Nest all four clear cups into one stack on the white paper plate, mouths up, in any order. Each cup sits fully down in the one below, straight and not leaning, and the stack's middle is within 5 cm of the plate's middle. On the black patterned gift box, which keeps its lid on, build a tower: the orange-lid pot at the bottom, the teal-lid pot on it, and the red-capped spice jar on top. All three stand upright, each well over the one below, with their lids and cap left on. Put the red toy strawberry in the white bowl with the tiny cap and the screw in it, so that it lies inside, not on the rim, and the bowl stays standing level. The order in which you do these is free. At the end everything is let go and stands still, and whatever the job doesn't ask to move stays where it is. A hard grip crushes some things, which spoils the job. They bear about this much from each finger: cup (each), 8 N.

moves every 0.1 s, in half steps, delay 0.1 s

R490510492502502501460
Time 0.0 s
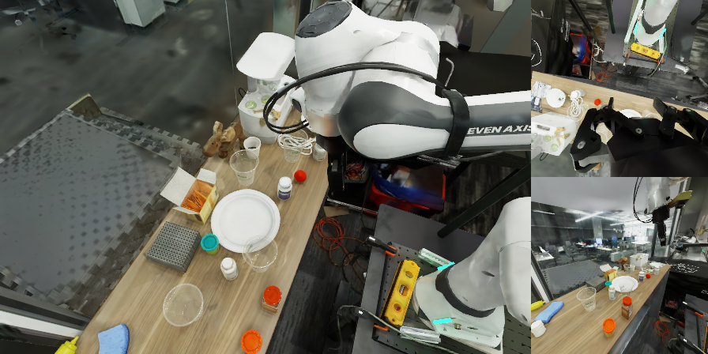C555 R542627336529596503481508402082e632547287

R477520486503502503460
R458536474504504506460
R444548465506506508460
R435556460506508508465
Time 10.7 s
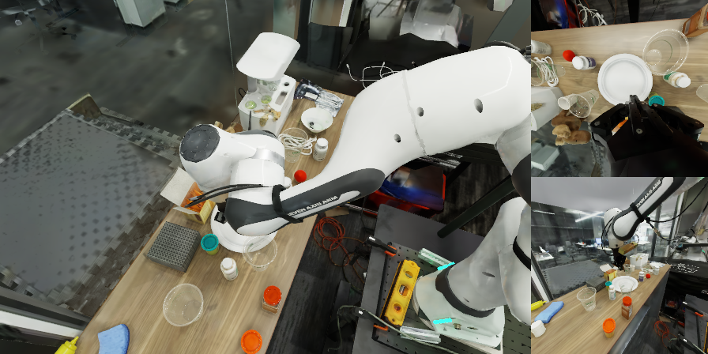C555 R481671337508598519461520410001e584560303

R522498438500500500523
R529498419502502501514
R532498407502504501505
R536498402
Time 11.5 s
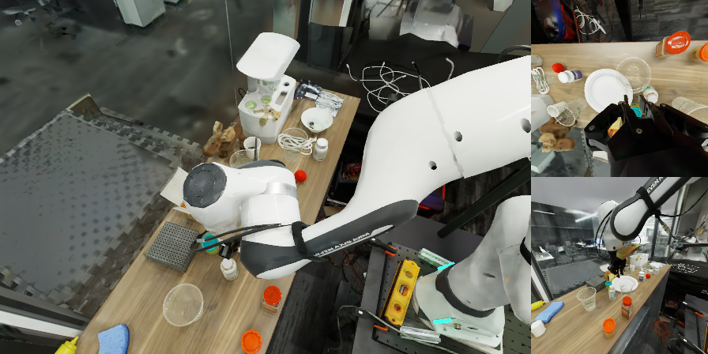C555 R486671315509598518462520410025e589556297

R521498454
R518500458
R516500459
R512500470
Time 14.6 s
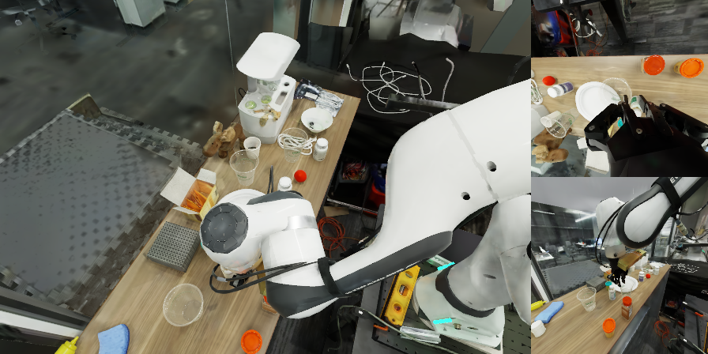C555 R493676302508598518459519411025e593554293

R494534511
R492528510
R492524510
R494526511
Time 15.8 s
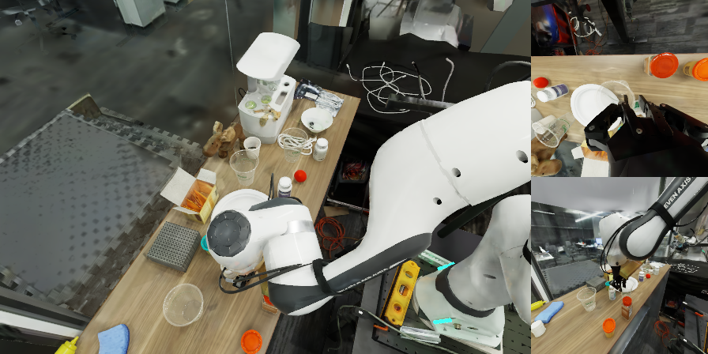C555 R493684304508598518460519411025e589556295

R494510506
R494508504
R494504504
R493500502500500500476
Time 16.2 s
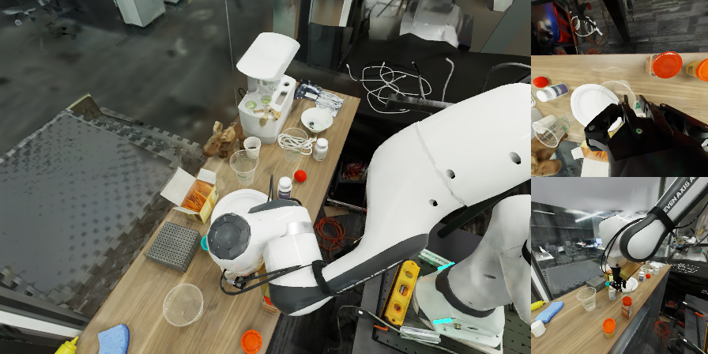C555 R493686304509598519460520411025e588556295

R493498502500500500476
R496496501500500500480
R499498497500500500489
hold
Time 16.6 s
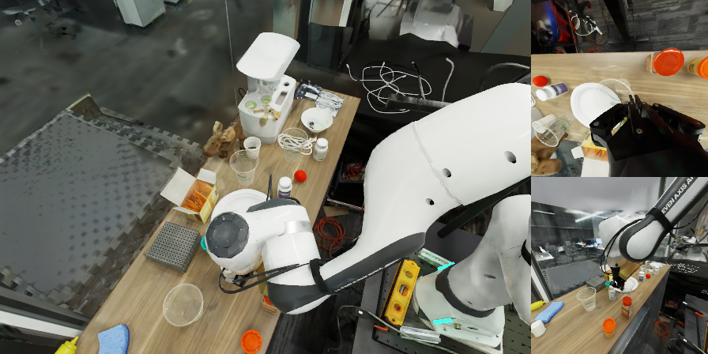C555 R492686305508598519460520411003e587557295

hold
hold
hold
hold
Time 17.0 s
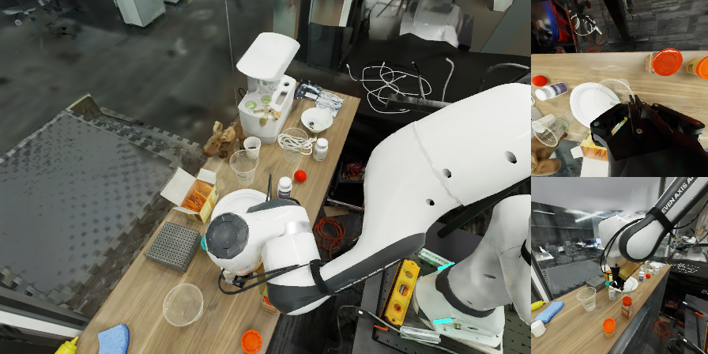C555 R492686304508598519460520411002e588556295

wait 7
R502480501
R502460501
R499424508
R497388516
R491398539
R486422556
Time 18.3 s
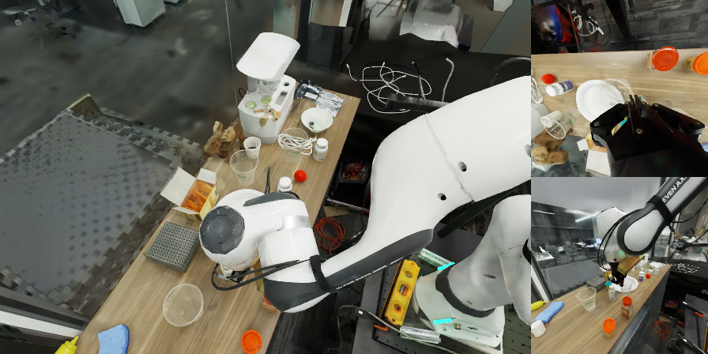C555 R491678307508598521459522411002e590555295

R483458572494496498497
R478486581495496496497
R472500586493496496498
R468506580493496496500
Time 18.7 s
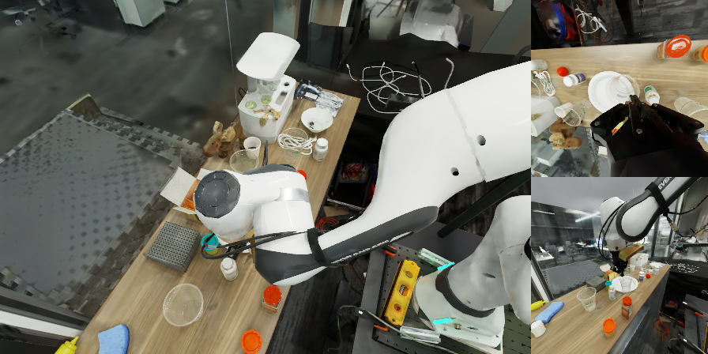C555 R489670318507597522459523412000e592554296

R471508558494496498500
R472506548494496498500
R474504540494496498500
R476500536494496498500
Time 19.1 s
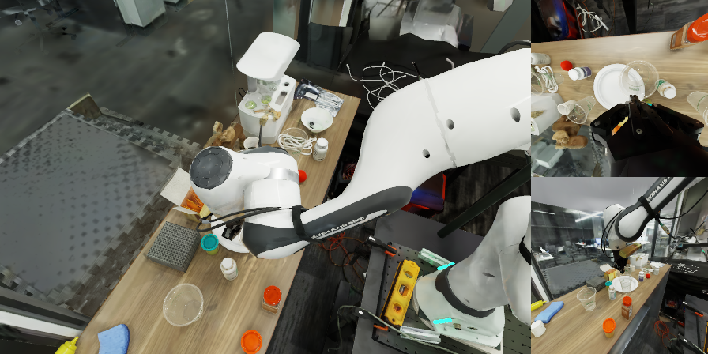C555 R486671328508598521459522412000e589557300

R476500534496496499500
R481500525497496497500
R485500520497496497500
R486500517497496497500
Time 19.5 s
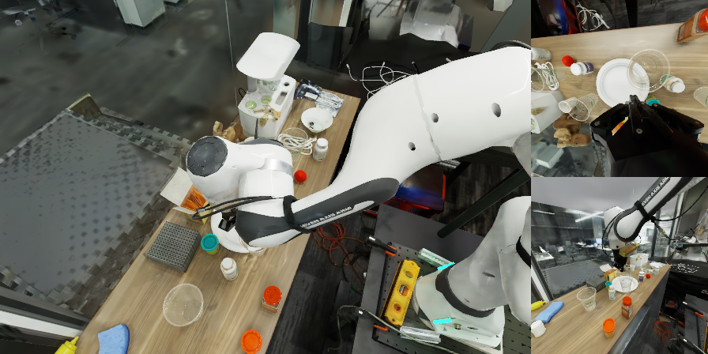C555 R483671333508598521458522412000e587558302

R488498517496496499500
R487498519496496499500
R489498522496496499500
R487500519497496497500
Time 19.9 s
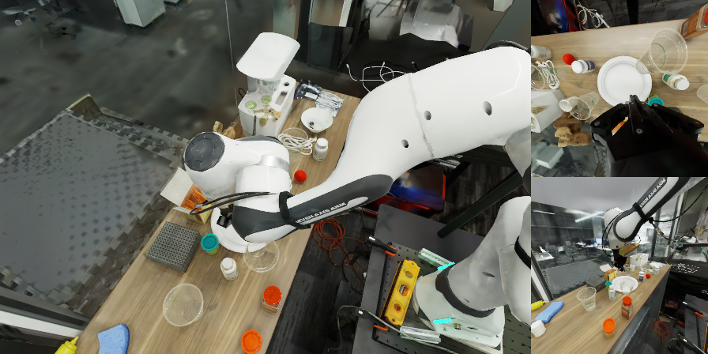C555 R482671335508598520458522412000e586559302

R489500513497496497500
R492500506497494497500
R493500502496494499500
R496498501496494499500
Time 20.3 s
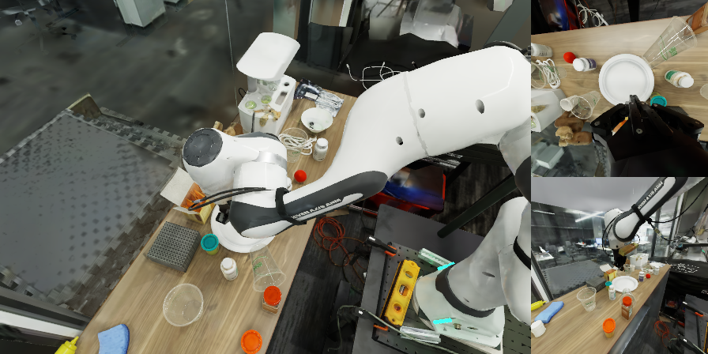C555 R481672338508598520458522412000e585559303

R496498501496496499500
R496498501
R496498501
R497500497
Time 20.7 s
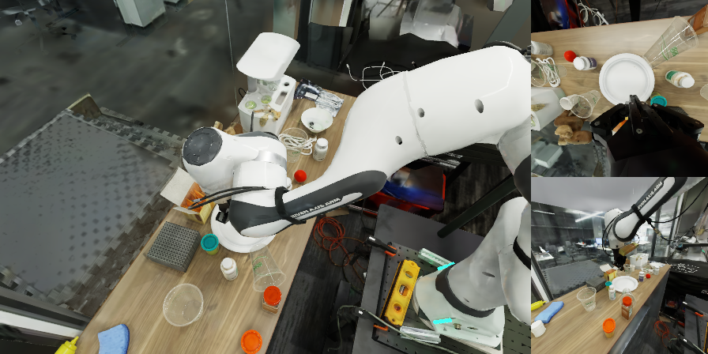C555 R481671338508598520460522411000e584560303

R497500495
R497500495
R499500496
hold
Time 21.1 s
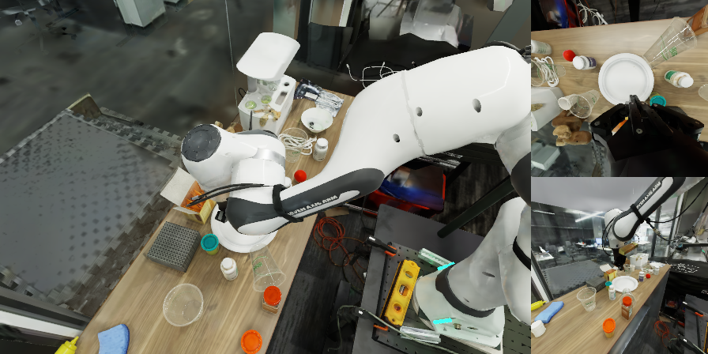C555 R481671338508598519460521411000e584560303

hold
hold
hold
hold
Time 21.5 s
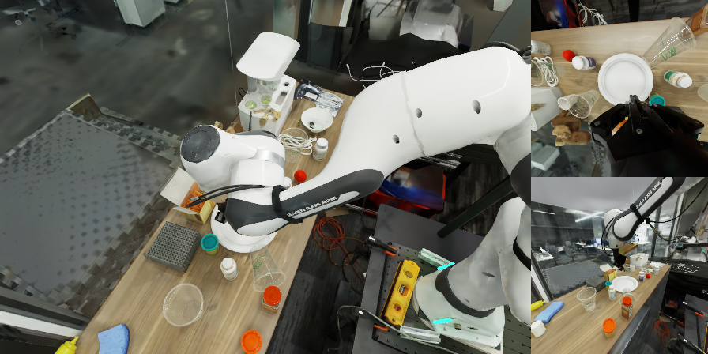C555 R481671338508598519460521411000e584560303

R502480501
R501460498
R503444478499494502540
R508432456498488506540
R517446430495480509540
R525466411494476511540
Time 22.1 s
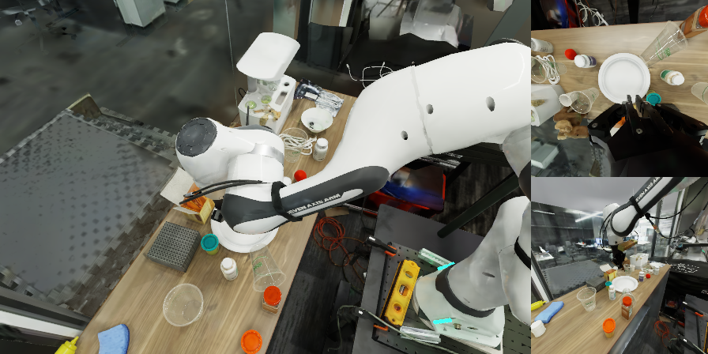C555 R479666335507598518462519409015e586559302

R534488402494474511540
R534502402493472515540
R532506403494472517532
R531506405494472517523
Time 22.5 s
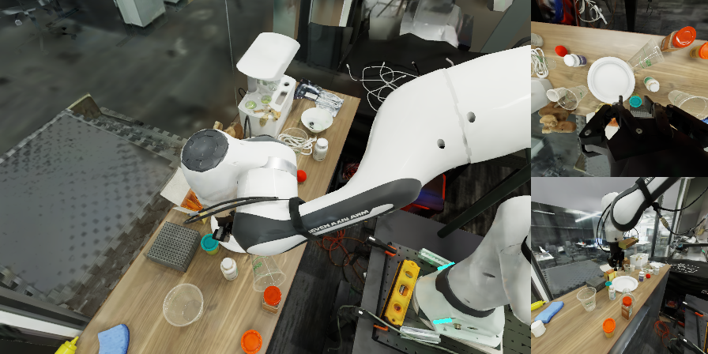C555 R481663321502599515473514405050e591555298

R533504406494472517515
R531504405494470519506
R530502407494470519500
R530502407496472520500
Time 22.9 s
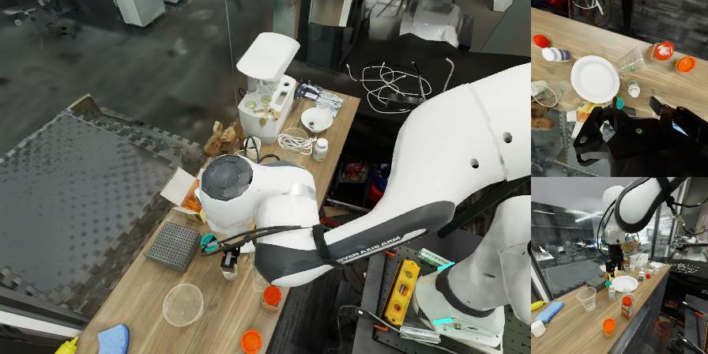C555 R483665306494599510486509401069e597552294

R532502409496472520500
R530502409496472520500
R532502409494472519500
R529502411494472519500
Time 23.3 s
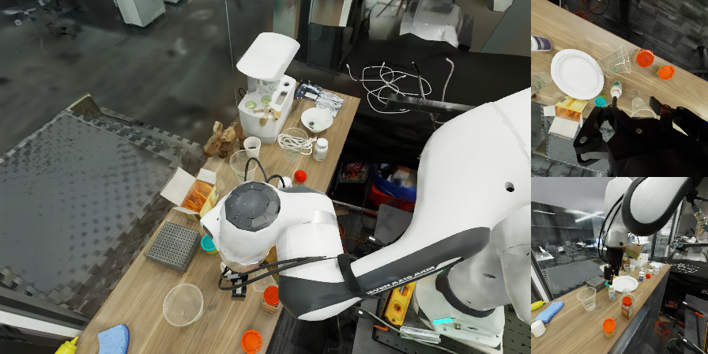C555 R485666292487599505499505400069e601551291

R529502411496472520500
R529502413496472520500
R529510413496470520500
R527516416496470520500
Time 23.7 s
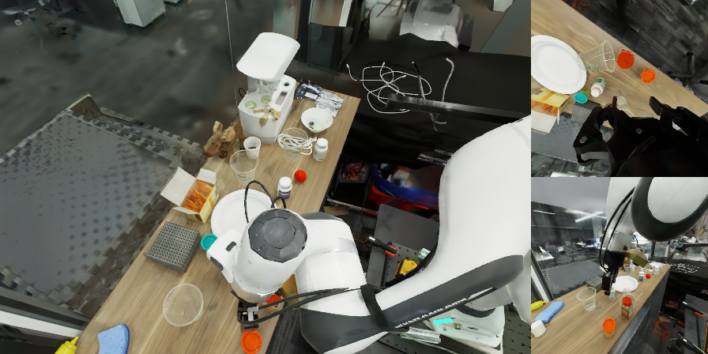C555 R487667277480598498513501401069e604550288

R525536428496474518500
R524548440497478516500
R519542462498486514500
R511546478499492510500
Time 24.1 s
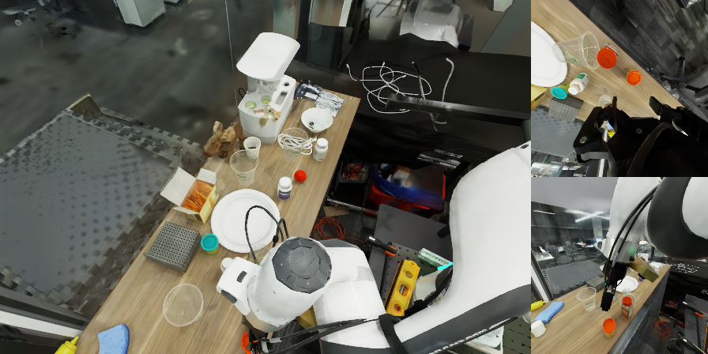C555 R490672265475597492526499403069e605550286

R506546489499496508500
R502546492502498507500
R501544492502498507500
R500532494502498507500
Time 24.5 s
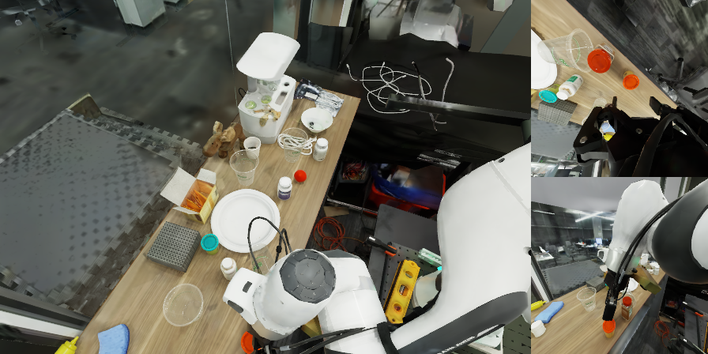C555 R491678263475596491528498404069e601551287

R499526496502500507500
R500522500502500507500
R500520500502502507500
R502520501502502507500
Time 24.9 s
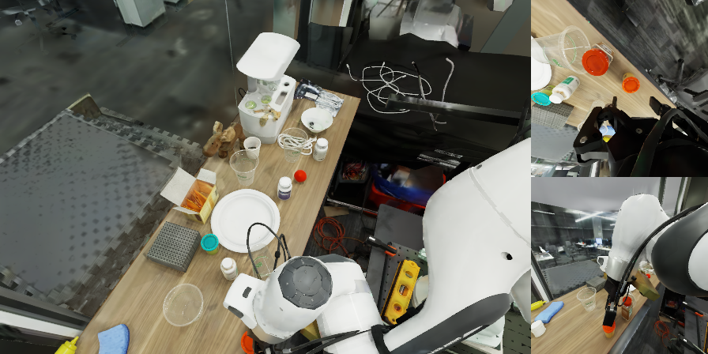C555 R491682262475596491529498404069e598552287

R502520501502502507500
R502520501500502506500
R502514501499502508500
R502508501499502508500
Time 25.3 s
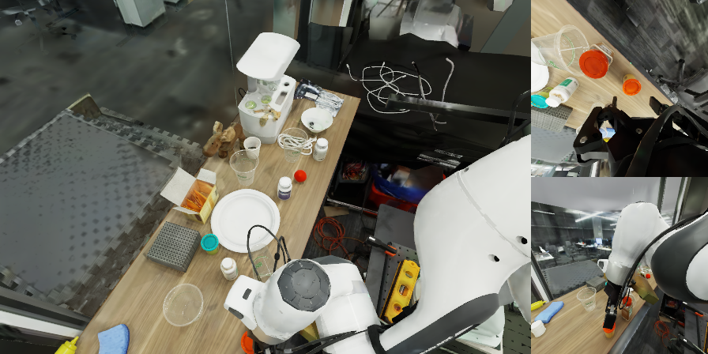C555 R491685262475596491529499404069e596553288

R502504501502502507500
R504500501502500507500
R502500501502500507500
R502498501500500506500
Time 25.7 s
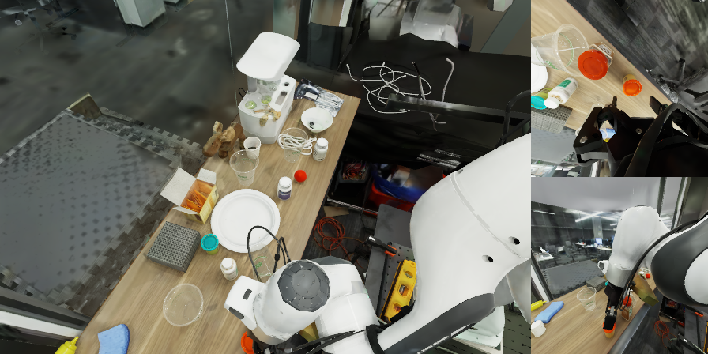C555 R491686262474596491529499404069e595553288

R504500501
R506500502
R504498501
R503496503
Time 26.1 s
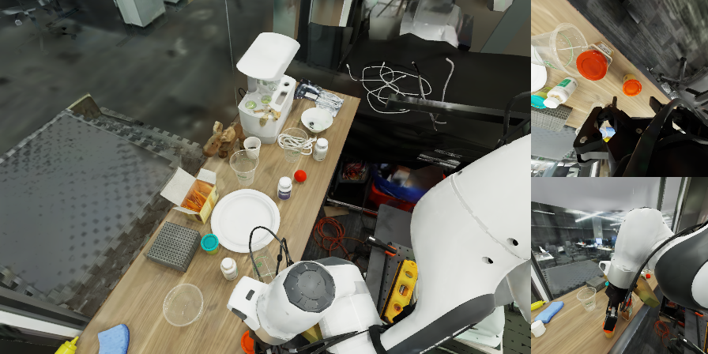C555 R491686262472596491529499404069e595553288

R501494503
R501494503
R501494503
R501496503
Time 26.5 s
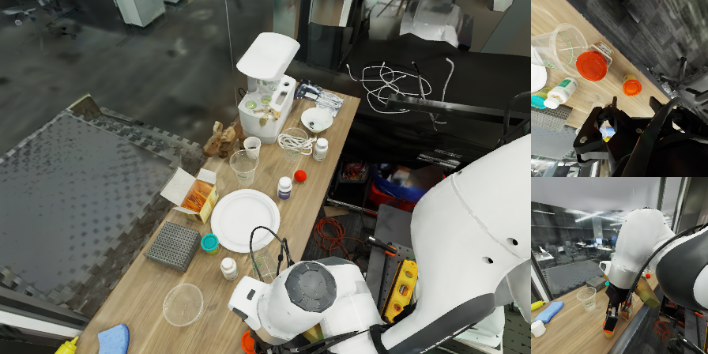C555 R491686262472596491529499404069e595553288

hold
hold
R501516498
R499532496
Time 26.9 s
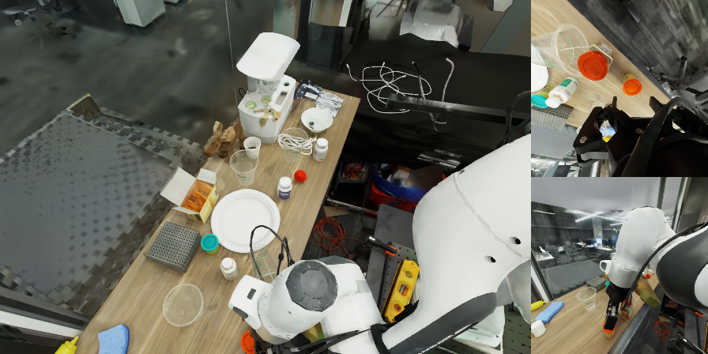C555 R491686262472595491529499404069e595553288

R496554492
R492574491
R489582490
R489582490
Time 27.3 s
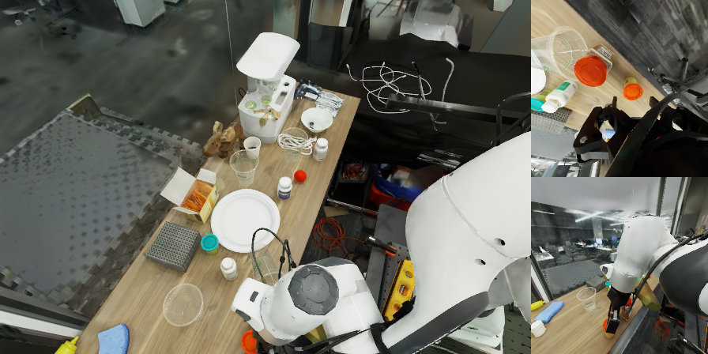C555 R492690262472596492529500404069e593554288

R487562489
R484540491
R482522492
R481512494
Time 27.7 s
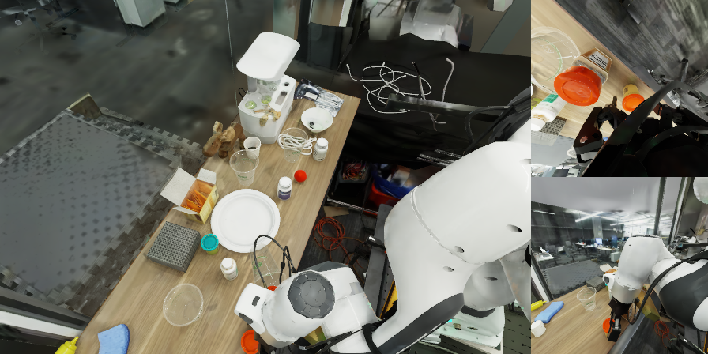C555 R493698262472596491529499404069e586557288

R480510496
R485512495
R489512496500500500460
R494510498500500500460
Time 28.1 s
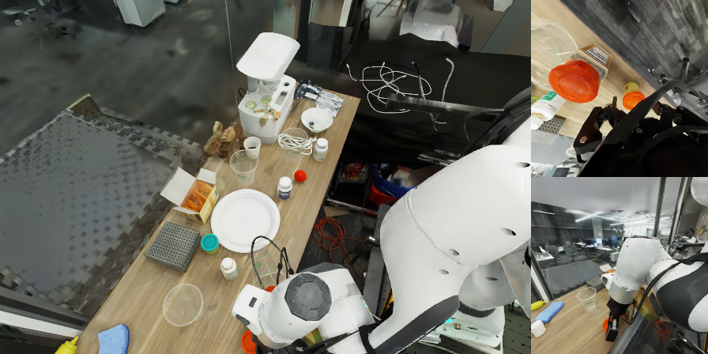C555 R491698262472596491529500404069e585557288

R498506499500500500460
R500500500500500500460
R502498501500500500460
R504498501500500500460
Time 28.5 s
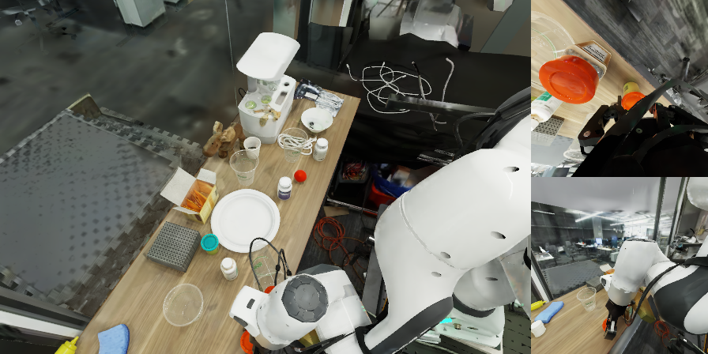C555 R490700261472595491529500404051e584558288

R504478501500500500460
R504458501
R504410501
R505366504
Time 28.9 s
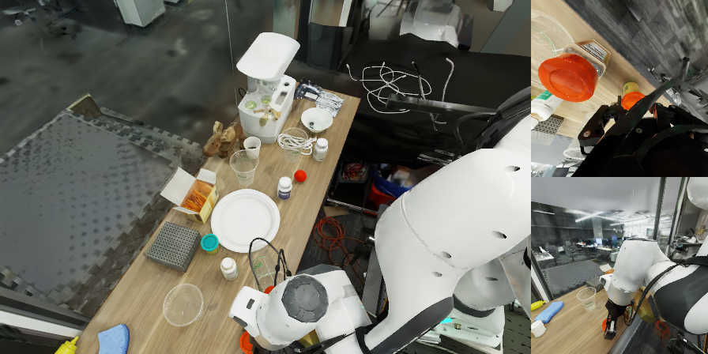C555 R490699261471595491529500404051e584558288

R510330509
R517360512
R525358512505498497490
R517378525504500495490
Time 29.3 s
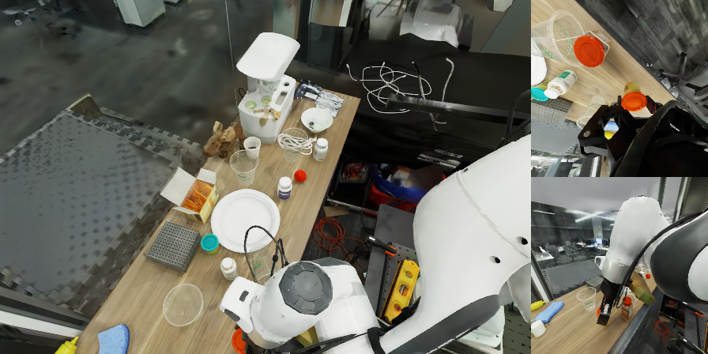C555 R487679260470595490527499404051e597552287

R503384537504502495490
R480412555501506496490
R466442567501510496490
R455472574499512496490
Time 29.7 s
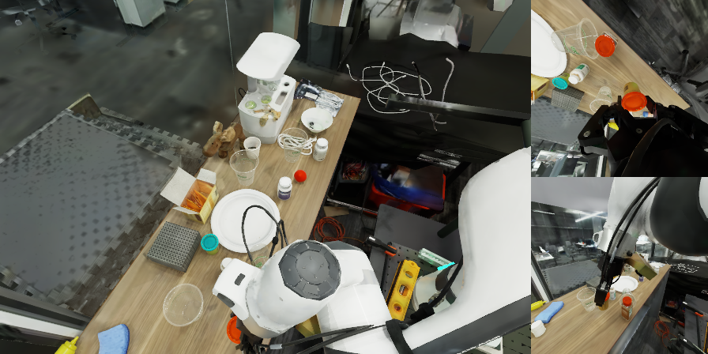C555 R485664265469595493524501403051e606549286

R450492576498514493490
R442500576500514494490
R437504572500514494490
R435502569500514494490
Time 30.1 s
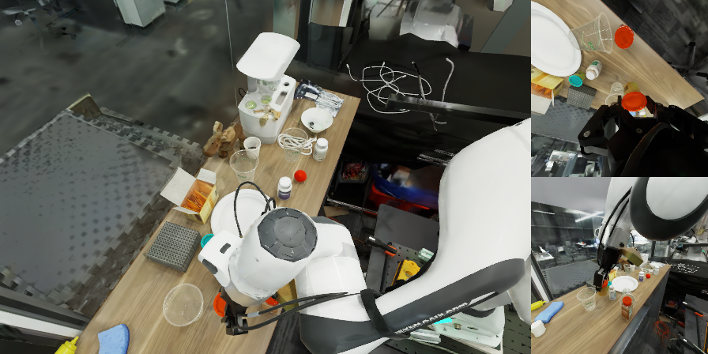C555 R477662276468595495516501401051e603550289

R433502569498516493490
R433500569498516493490
R433498571498516493490
R433498571500516494490
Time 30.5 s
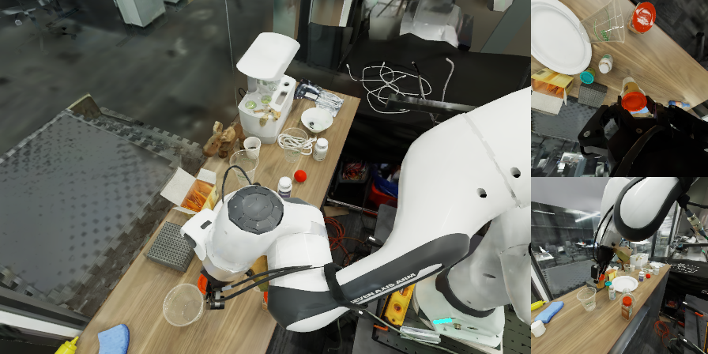C555 R467662287468595498508500400051e595553293

R433496571499516496490
R433498569499516496490
R433498569497516495490
R433498569498516493490
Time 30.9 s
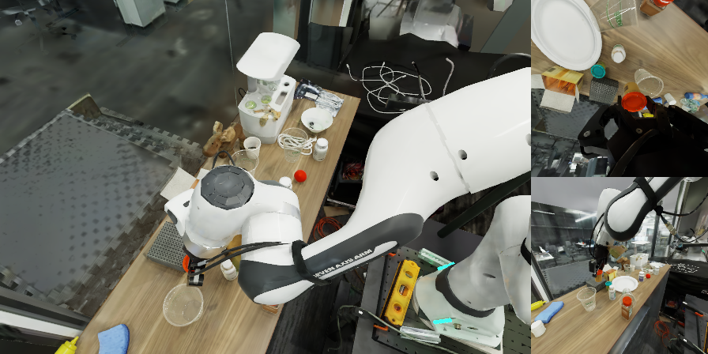C555 R458663298468595501499501400051e587557296

R431496570497516495490
R431496570497516495490
R429496569497516495490
R431498570497518495490
